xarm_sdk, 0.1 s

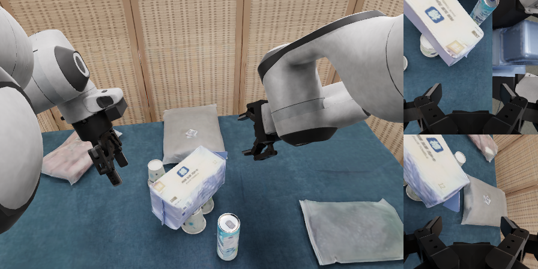R 489 -107 245, 51 52 -68, 79 3 62, 85. L 382 205 251, -32 -32 -89, -94 -4 35, 85. Camera -90 30 771, 75 -3 -66, -7 -100 -3
right.set_servo_cartesian([489.1, -107.5, 245.3, 137.8, -23.3, 112.0])
right.set_gripper_position(849)
left.set_servo_cartesian([382.2, 204.9, 251.5, 158.7, -16.7, -81.1])
left.set_gripper_position(848)

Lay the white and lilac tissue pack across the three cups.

right.set_servo_cartesian([488.4, -106.4, 242.7, 138.1, -23.1, 111.9])
right.set_gripper_position(850)
left.set_servo_cartesian([382.3, 205.0, 251.2, 158.7, -16.7, -81.1])
left.set_gripper_position(850)
